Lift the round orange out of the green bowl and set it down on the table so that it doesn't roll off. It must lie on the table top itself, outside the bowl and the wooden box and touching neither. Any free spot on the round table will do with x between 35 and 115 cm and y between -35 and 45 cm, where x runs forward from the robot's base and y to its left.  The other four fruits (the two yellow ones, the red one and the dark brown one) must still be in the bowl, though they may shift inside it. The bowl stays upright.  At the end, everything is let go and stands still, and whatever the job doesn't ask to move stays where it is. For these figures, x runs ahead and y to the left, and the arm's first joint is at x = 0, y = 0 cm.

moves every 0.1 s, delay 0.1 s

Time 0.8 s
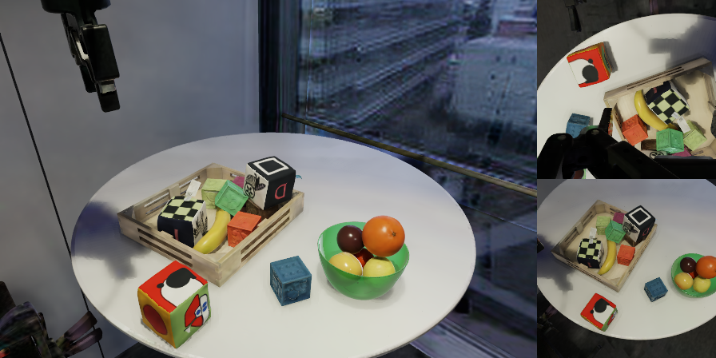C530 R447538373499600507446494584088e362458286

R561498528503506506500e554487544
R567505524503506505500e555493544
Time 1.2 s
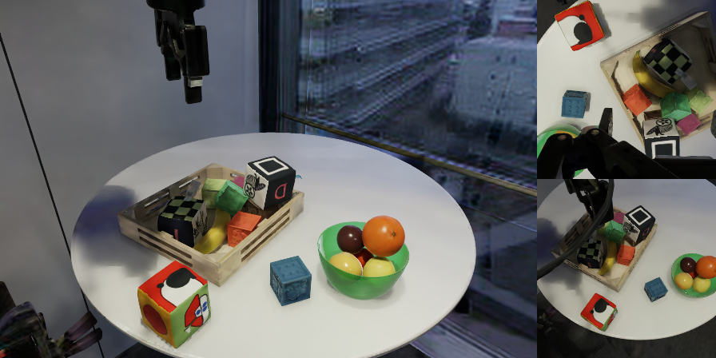C530 R475540383493599512455486588088e385455304

R576523511500507502500e557513543
R576530506499507501500e556519541
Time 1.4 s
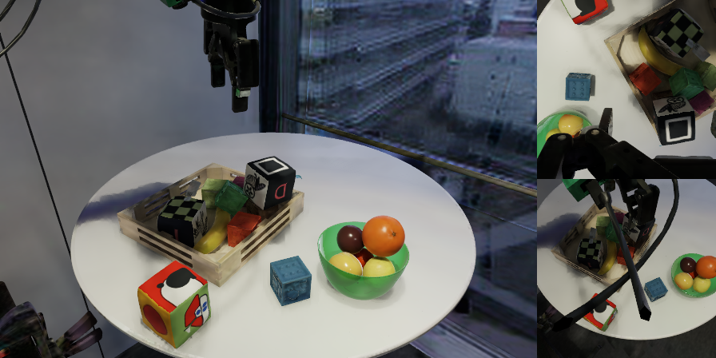C530 R491545385492599512461486591088e397457313

R574534501499506500500e553525538
R569537497498505499500e549529535
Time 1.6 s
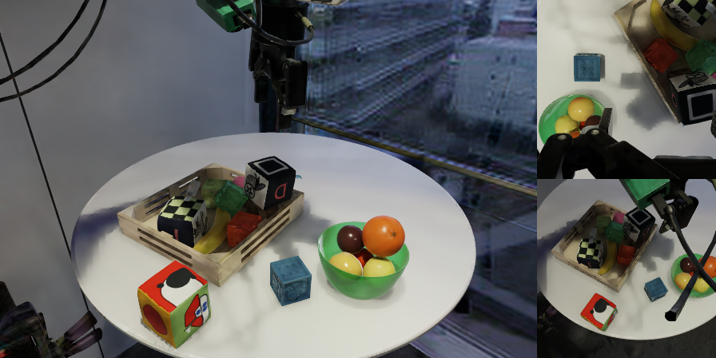C530 R507553385493599512465487593088e408462321

R564538495497504498500e545533531
R558539493496503498500e541535528
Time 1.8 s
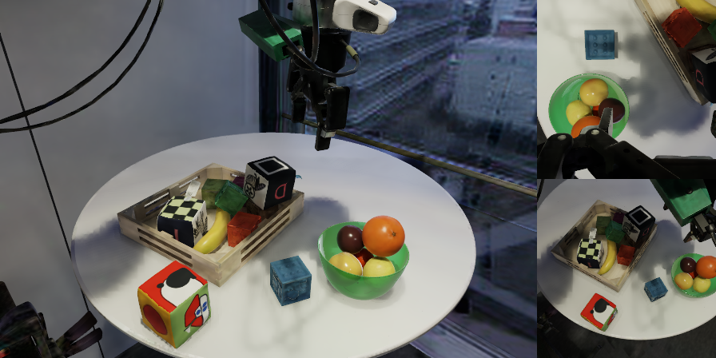C530 R521562384495599509468489594088e418469328

R552538491496503498500e537536523
R545536490496502498500e532535519
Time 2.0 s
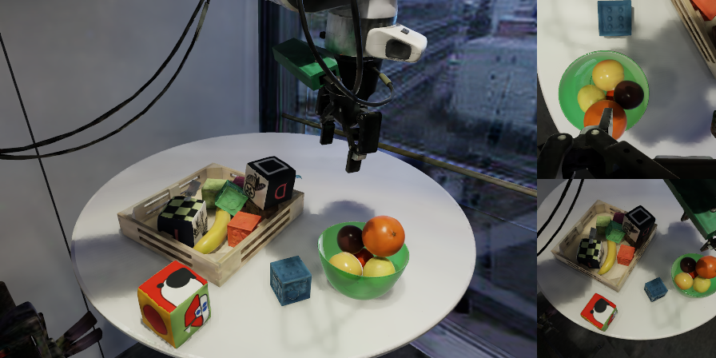C530 R532571381496600506470493595088e426476333

R538532491496501498500e526532516
R530528492497501498500e520529513
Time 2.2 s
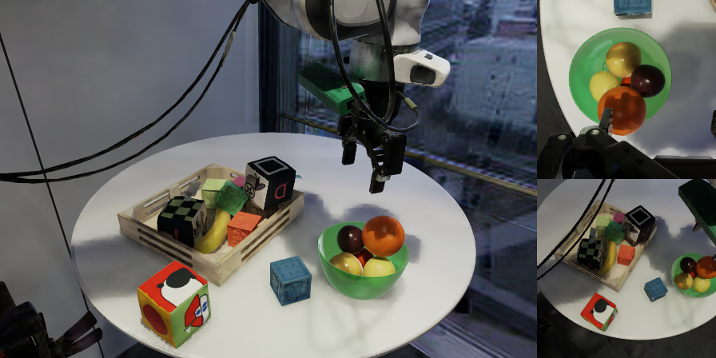C530 R540578379498600503471497596088e431483336

R523522494498500498500e515523509
R516516495498500499500e510517506
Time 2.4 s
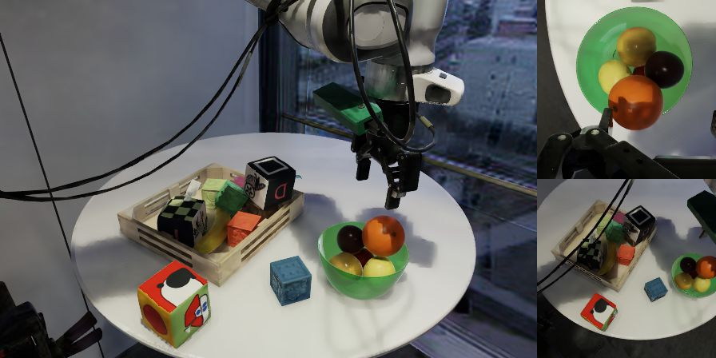C530 R546584377500600501471499596088e435489338

R509509498e506511504
R504503500e503504501
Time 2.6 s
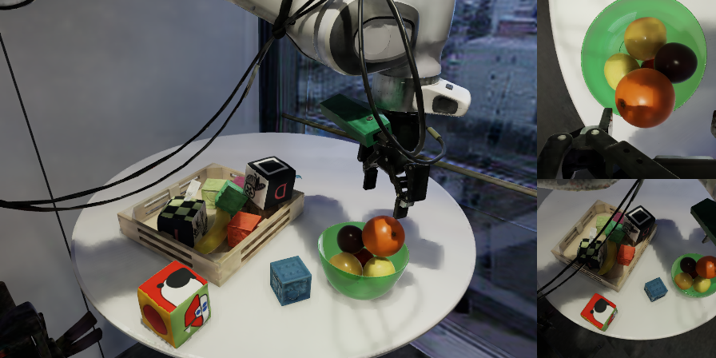C530 R547586377500600500471500596088e436490339

hold
hold
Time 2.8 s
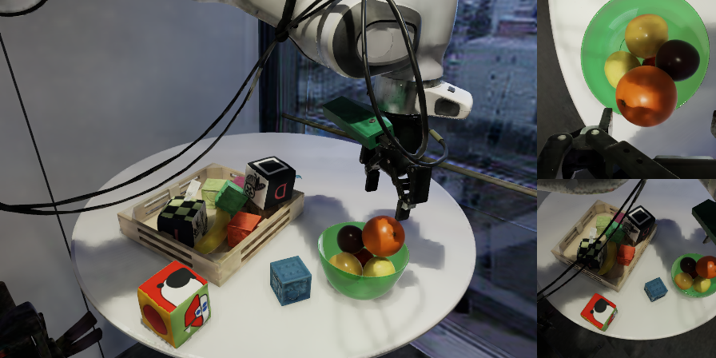C530 R548586377500600500471500596088e437491339

hold
hold
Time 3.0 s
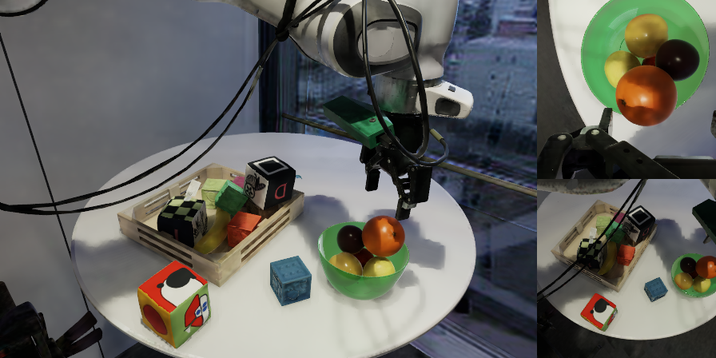C530 R547586377499600500471500596088e437491339

R501512496
R503523493
R504520495
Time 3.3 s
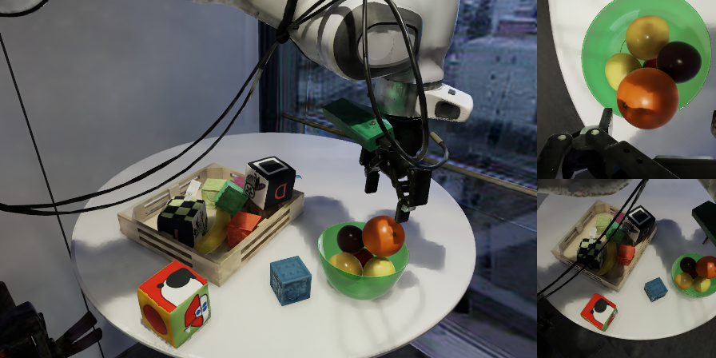C530 R548591375499600500472500596088e438493339

R503516500
R500512502
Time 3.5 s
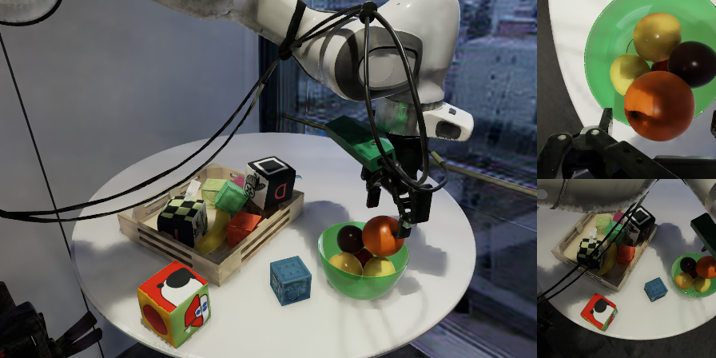C530 R548593375499600500471500596088e439494339

R500517500
R501517500
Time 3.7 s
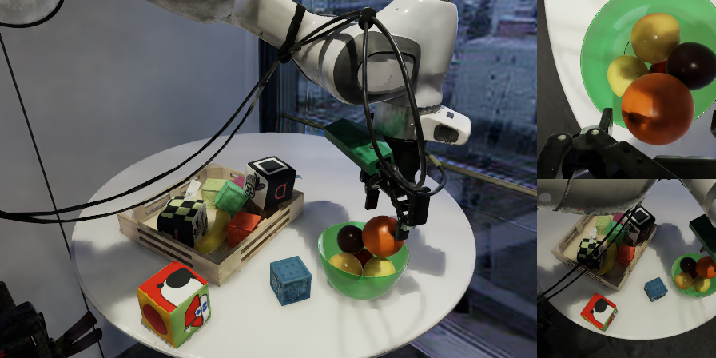C530 R548597375499600500472500596088e439495339

R501508501
R501505501
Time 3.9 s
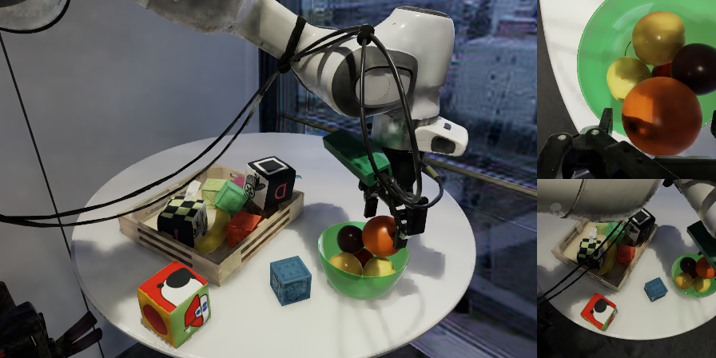C530 R548599375499600500471500596088e439495340

R501507500
R501509500
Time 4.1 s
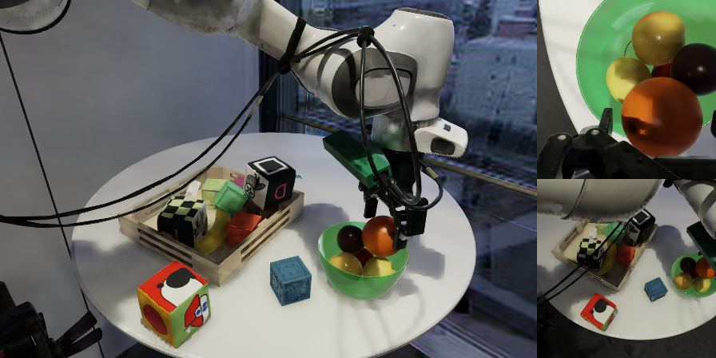C530 R548600375499600500471500596088e440496340

R501509500
R501507501
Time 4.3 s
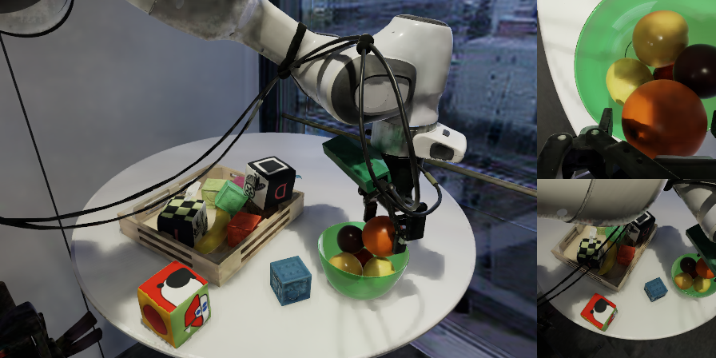C530 R548601375499600500471500596088e440497340

R501506501
R501503501500499499460
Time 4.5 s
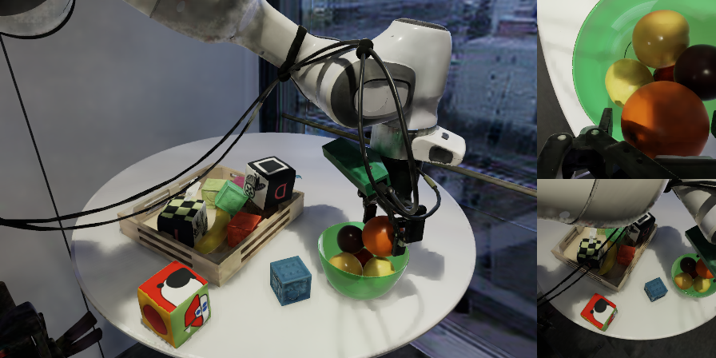C530 R548603375499600500471500596087e440497340

R501500500500499499460
R501500500500500499460
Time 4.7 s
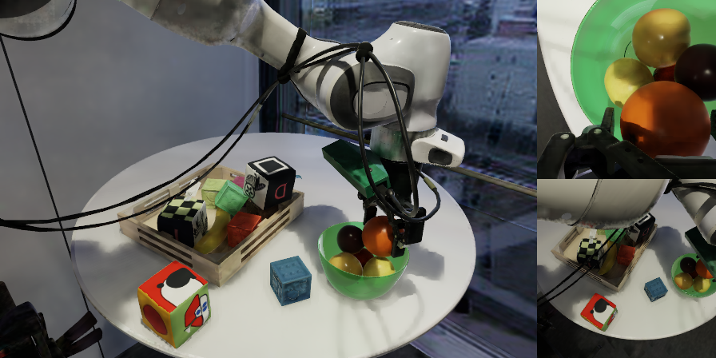C530 R548603375500600500471500596073e440497340

R500500499500500500460
R500501500500500500460
